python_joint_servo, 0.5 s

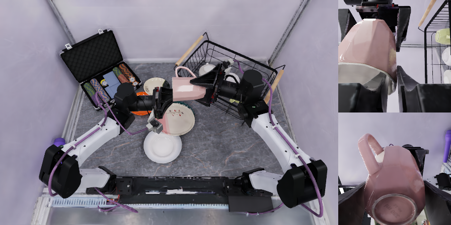R joints 16 71 58 12 -52 91, 272 -53 384, 35 94 -1, -3 0 -100, 79. L joints -31 74 50 26 59 87, 268 -3 348, 0 -100 2, -2 -2 -100, 10. Camera -154 7 969, 49 3 -87, 2 -100 -3
right.servo_j([0.287, 1.236, 1.005, 0.217, -0.909, 1.587])
right.gripper.move(0.079)
left.servo_j([-0.534, 1.296, 0.876, 0.458, 1.031, 1.523])
left.gripper.move(0.010)

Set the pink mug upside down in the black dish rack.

right.servo_j([0.288, 1.232, 1.003, 0.215, -0.908, 1.588])
right.gripper.move(0.038)
left.servo_j([-0.532, 1.300, 0.874, 0.474, 1.038, 1.516])
left.gripper.move(0.040)
